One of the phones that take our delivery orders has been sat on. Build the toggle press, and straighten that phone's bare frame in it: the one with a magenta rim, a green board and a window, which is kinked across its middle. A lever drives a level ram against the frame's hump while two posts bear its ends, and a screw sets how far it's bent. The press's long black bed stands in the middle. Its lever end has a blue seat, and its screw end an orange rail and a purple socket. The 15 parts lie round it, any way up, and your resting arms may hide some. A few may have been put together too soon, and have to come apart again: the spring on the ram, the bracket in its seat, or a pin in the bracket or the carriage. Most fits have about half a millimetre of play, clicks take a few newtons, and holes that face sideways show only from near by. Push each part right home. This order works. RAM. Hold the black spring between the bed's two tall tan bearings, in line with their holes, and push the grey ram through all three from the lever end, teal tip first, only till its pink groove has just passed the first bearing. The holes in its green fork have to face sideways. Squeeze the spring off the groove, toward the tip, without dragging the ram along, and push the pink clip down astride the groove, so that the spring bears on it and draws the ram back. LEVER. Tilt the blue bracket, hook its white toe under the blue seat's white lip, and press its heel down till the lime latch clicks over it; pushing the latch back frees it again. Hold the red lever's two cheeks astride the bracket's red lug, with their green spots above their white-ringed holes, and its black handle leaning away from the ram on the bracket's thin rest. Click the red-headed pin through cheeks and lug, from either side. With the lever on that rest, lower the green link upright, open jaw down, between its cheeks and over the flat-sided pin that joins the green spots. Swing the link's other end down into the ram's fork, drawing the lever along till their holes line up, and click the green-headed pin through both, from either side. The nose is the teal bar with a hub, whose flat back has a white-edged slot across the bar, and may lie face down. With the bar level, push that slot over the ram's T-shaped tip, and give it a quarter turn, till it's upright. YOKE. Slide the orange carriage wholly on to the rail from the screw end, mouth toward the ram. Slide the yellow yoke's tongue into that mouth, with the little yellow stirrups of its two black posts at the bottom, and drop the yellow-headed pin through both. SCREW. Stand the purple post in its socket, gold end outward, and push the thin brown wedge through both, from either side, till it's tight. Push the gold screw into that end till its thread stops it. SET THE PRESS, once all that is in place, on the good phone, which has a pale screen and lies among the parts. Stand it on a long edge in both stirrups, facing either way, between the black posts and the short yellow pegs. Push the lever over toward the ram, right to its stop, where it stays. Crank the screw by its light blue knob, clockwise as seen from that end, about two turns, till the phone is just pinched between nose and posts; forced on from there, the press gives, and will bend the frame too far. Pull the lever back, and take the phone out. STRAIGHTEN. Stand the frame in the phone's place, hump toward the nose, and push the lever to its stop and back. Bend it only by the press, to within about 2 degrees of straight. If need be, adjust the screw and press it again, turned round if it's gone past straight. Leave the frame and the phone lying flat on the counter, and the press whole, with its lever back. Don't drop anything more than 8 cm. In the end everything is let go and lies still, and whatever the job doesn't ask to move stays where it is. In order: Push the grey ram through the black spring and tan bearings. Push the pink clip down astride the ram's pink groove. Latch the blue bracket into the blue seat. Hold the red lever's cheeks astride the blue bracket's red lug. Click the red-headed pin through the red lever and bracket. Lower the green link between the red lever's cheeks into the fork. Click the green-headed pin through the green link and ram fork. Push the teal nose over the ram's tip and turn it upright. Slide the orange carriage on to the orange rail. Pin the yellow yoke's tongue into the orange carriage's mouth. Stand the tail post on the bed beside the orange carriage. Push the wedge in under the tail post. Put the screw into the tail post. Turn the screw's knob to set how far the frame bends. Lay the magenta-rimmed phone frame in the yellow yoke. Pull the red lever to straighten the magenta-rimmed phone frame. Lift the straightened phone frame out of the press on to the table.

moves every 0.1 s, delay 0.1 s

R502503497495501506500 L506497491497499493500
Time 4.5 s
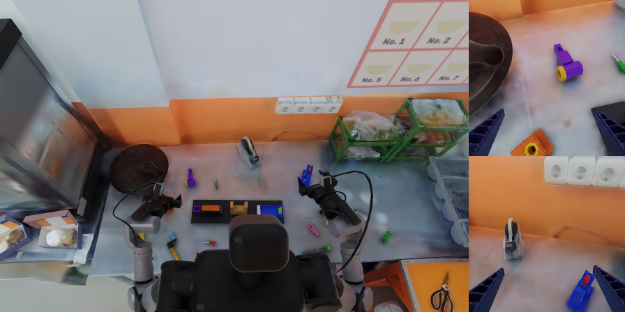C559 R581765392470526592595500531104e607776272 L421800384516561578598501479103e416784272

R504506493490503512500 L512495482494498486500
R508509490484505518500 L518494472489495480500
R508511486479506523500 L523495465484493475500
R511511486478508523500 L524498464482492475460
R511511487478509522500 L523502464480491477460
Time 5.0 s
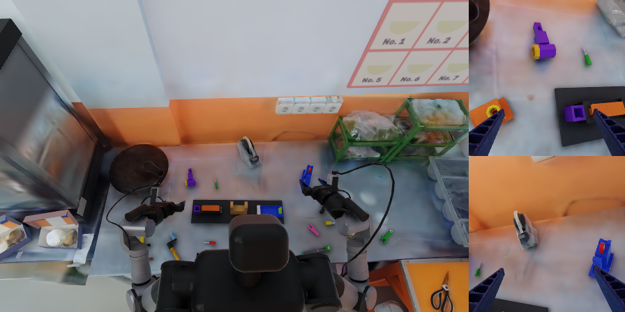C559 R583770387466540585591537519104e610774274 L430798370532568566593464492096e415783272

R510512487478510521500 L523506465478490480460e487491494
R510512486477511521500 L523508466476490482469e482487492
R510512486477512521500 L522514464474489486482
R511511486477513519500 L522516465473488488494
R510512486476514518460 L523515466473487490500e488490498
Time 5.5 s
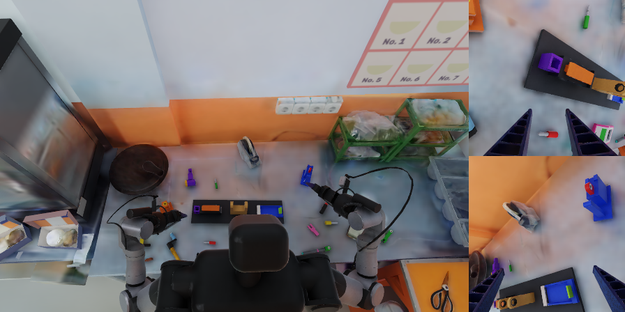C559 R587777379461559571567571478104e615769277 L441803351545579541573441534040e411780270

R510512486476514518460 L523515468472486491500e484487497
R509512486476515517460 L521517466472486494500
R509512486475516516462 L520517467472485496500
R508512485475517515474 L521515469472485499500e490492506
R509513485475518513490e512482499 L522514469472485500500e487489507
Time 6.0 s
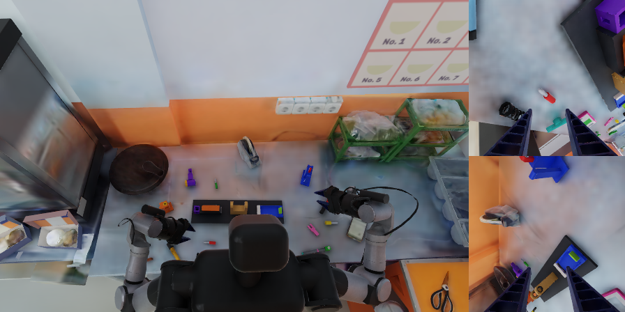C559 R591783371457573553529567432038e619763280 L452811334547588510550464579040e407777271

R509513485475518512500e513479497 L519513470473484503500
R510514485475519512500 L519512470473484504500
R509514484475519511500 L516509477479487504500e493493510
R508514484475520510500 L512506482484490503500e489490508
R508513485475520509500e511478498 L507505488489493503500
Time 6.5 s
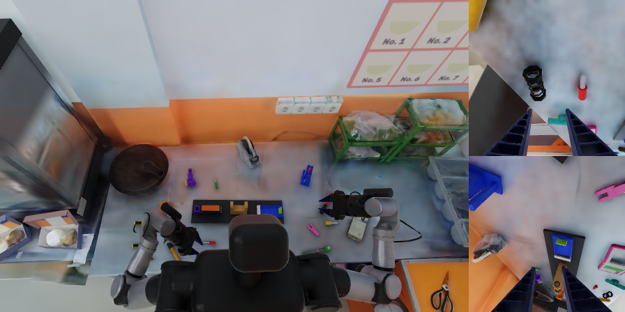C559 R596789363454582533487531406033e624755280 L461817319542589482525507597040e404774276

R508513485475520509500e512474498 L506503491492496502500
R511515484474522507500 L503501496496498501500e489488504
R510514484475522507500 Le484482503
R508513484475522506500
R508513484475522505500e506482502
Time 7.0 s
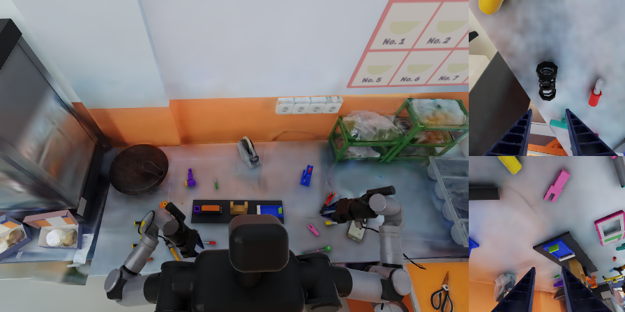C559 R599796355449585514448483416033e628747281 L462818316541588477519517597040e399769279

R508512484475522504500e506479501 Le489485503
R511514484475523503500 Le485480504
R509514485476523503500 L499501499
R508513484476523502500
R508512485476524502500e503486503 Le488482504
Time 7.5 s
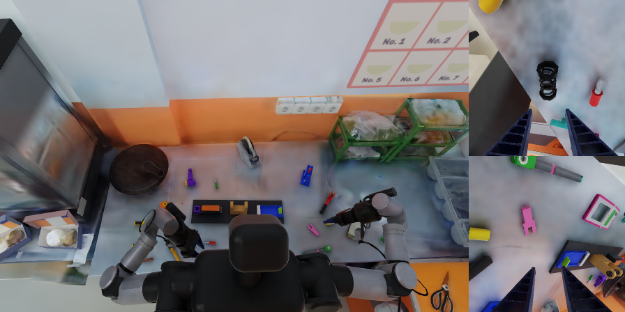C559 R603802347444583498424448461033e630740282 L462818316541588476519517597040e396765280

R509512485476524501500e503485504 Le486479505
R511513484475524500500
R508512484476524500500
R508512485477524499500
R509512485477524499500 Le492487503
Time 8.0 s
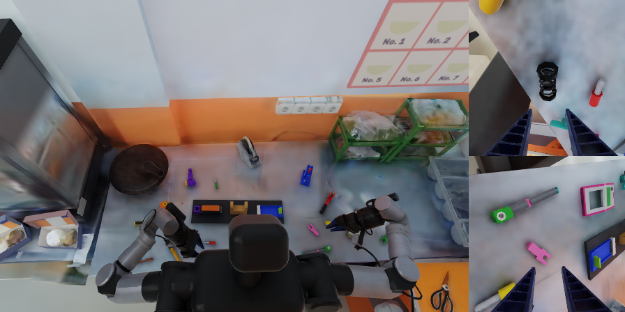C559 R607808339439578489422442523033e630736283 L462818316541588476519517597040e394761281

R509512484476524499500 Le493487503
R508512485477524498500
R508512485477525498500e501493502
R509512485477525498500e501494503
R510513485478524497500
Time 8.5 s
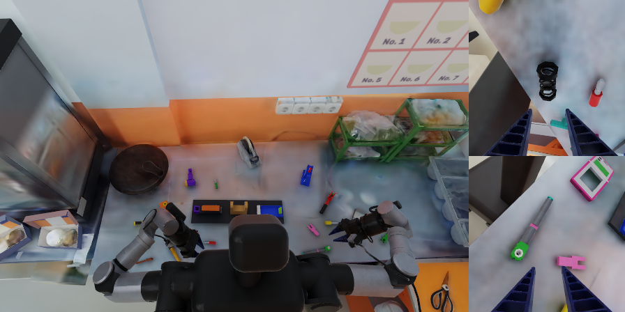C559 R611814331434573485445465576033e630735284 L462818316541588476519517597040e392758281

R508512486479524497500
R507510488482520497500
R507509490486517498500
R504506494490512498500 Le497494501
R503505494493508499500 Le497494501
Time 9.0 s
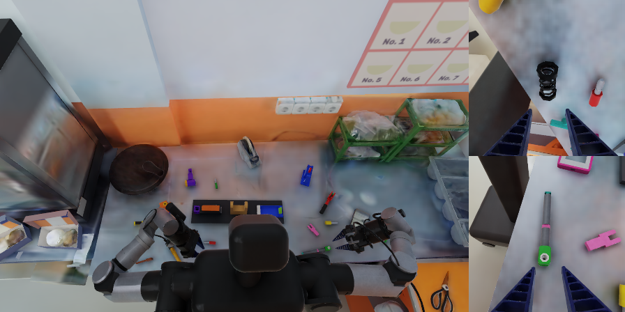C559 R614818326431571487475494597033e630735284 L462818316541588476519517597040e392758282

R502503497497504500500
R501502499
hold
Re501496502
Re501496501
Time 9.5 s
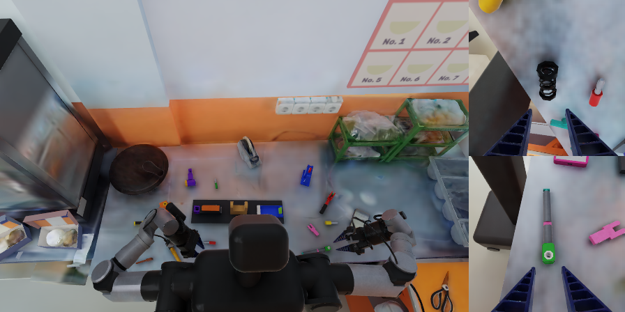C559 R615820324430571488482500598033e630736284 L462818316541588476519517597040e391757282

hold
hold
hold
hold
R498501500 L501502500
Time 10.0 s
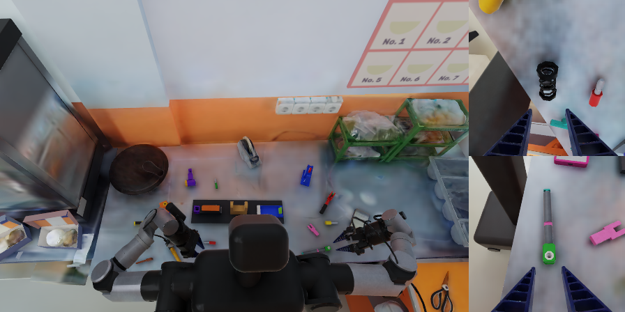C559 R615820324430571487482500598033e630735285 L462818316541588476519517597040e391756282

R497503500 L502504499
R496504499 L502505499
R496505499 L502505499500499499500
R496506498 L502505498
R496505499 L502506498
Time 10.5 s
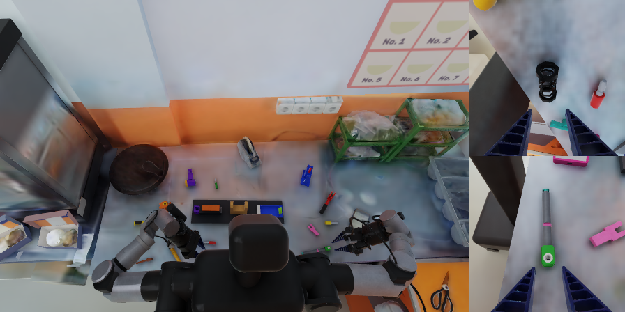C559 R614821324430571488482500598033e630736284 L464820315542588477518517597040e392757282

R497505499 L502506498
R496505499 L502506498499500499500
R496505499e501496502 L502506499
R496505499e501495502 L502505499
R497504498 L502505499
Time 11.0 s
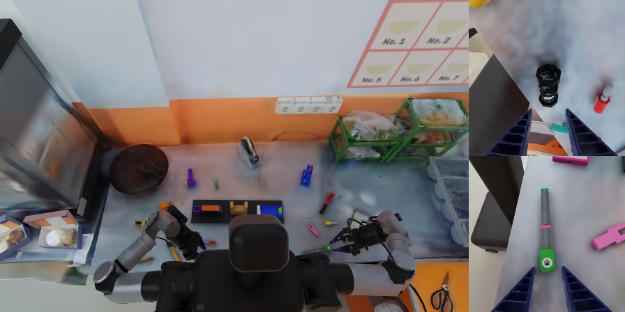C559 R612824324430571488483500598033e630736284 L465822315543587476519517597040e393759281

R496504499 L502506499
R496504499 L502506499
R496505498 L501506498
R496505498 L502505498
R496504498 L502505499499499500500
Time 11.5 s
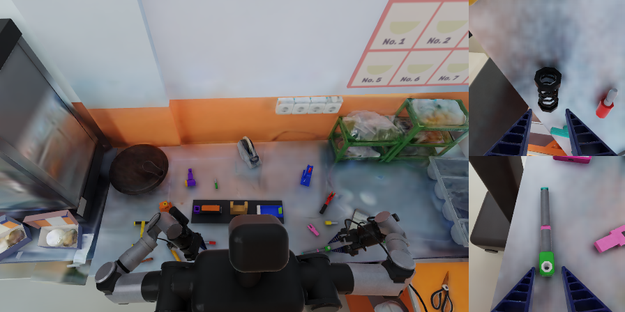C559 R610826324430571488482500598033e630736285 L466824314543587476519517597040e393760281

R496504498 L502505499
R496505498 L501505500
R496505498 L502505499
R495505498 L502506499
R497503498 L501504499
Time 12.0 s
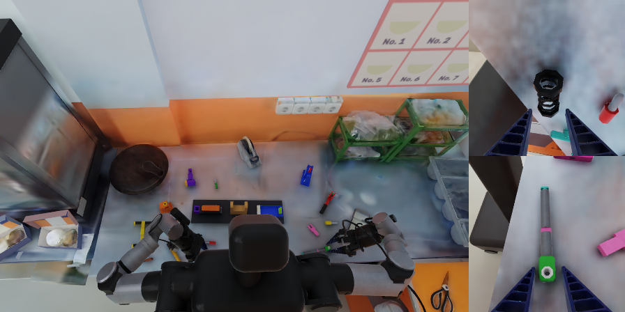C559 R609828324430571488482500598033e630737284 L467826314543587476518518597040e394762280

R497503498 L500504499
R497504498 L501505499
R497503498e501496502 L501504499
R498501498e501495502 L500502499
R500500499
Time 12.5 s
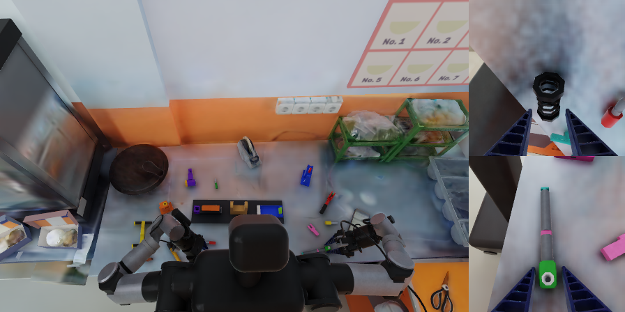C559 R607829323430571488483500598033e630737284 L468828313543587476518518597040e395763280

hold
hold
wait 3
R500500500500500499467 L500501500500500500460
R500500500500500499467 L500501500500500500460
R500500500500500500482 L500500500500500500474
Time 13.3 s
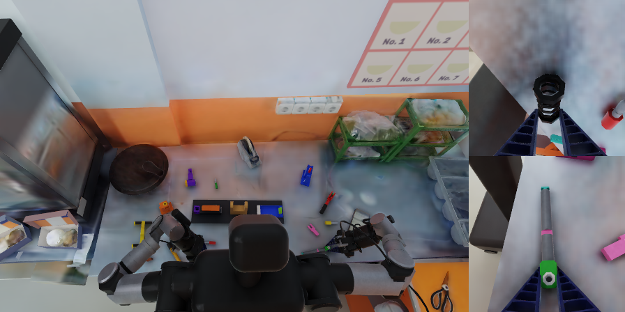C559 R607829323431571488482500598018e630736285 L468828313543587476518518597026e395763280

R500500500500500500482 L500500500500500500475
R500500500500500500482 L500500500500500500475
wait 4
R500494500 L500494500
R500488500 L500488500
R493481506505500500490 L503478505501500499490
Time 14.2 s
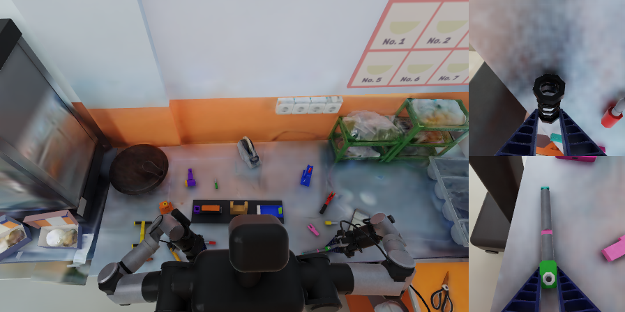C559 R607828323431571487482500598018e631734284 L468827313543587476517518597025e395762281

R486477511510500501490 L506472510502499499490
R471481519520500503490 L517469525504497498490
R459489527528502504490 L526468537505496497490
R454491526529502505490 L530466542505497497490
R455490527529502505490 L529468542504497498490
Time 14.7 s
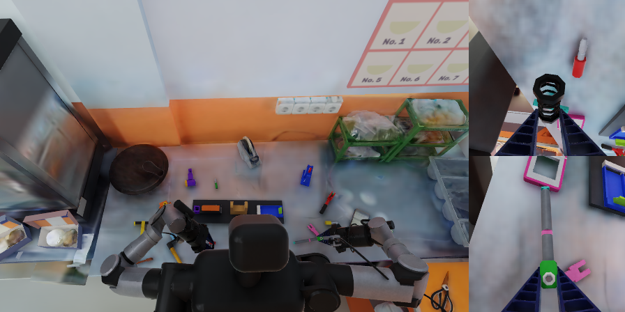C559 R597820333429570510484471594018e632722278 L475814322547586481513514598025e396762288

R455489530529502505490e496525467 L530470543504497498490
R454488531530502505490e492537469 L531472543504497498490
R453488532531502505490 L532476545504497498490
R453488532531502505490 L532479546503497498490
R453487533531502506490 L532485546503497498490
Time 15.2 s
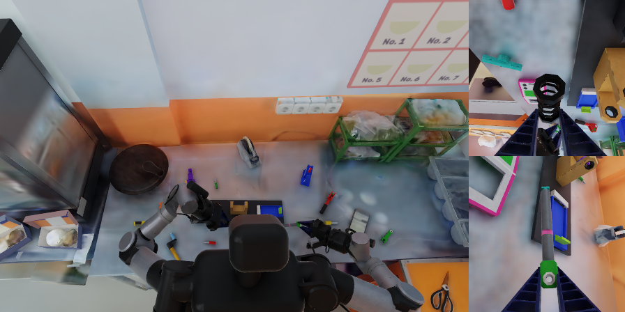C559 R574815350427550546490424564018e628738261 L491800344552585490507507599025e407762310

R454488533531503506490 L532490547503496498490e528491533
R457489531529503505490 L527498539503497498490e524493524
R459490529527502505490 L521503531503497499490
R471493522519501504490 L515505521
R481496514512501503490 L511504516
